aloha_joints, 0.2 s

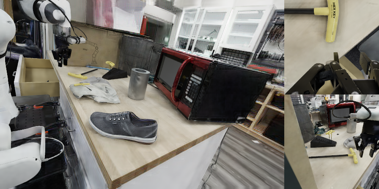R joints 34 -13 12 -156 8 145 -95, 280 290 76, 2 4 -100, -72 -69 -4, 42. Camera 127 -662 311, 61 70 -37, 78 -59 19
[0.593, -0.234, 0.213, -2.727, 0.131, 2.529, -1.657, 0.48]

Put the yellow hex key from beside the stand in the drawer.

[0.552, -0.154, 0.196, -2.634, 0.089, 2.482, -1.617, 0.53]
